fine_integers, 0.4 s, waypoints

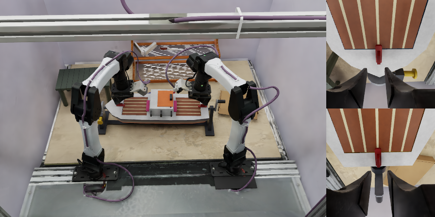R 270 -194 178, 2 8 -100, 100 -3 2, 30. L 296 207 174, 1 -8 -100, -100 6 -1, 30. Camera -638 29 1172, 66 -2 -75, -4 -100 0
27037,-19406,17770,-22249,-21519,-1104,2957,29615,20677,17428,21170,-22493,978,2967

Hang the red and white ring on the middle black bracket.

27010,-18888,18564,-22066,-21192,-1479,2976,29214,20113,18549,20995,-22182,1326,3044
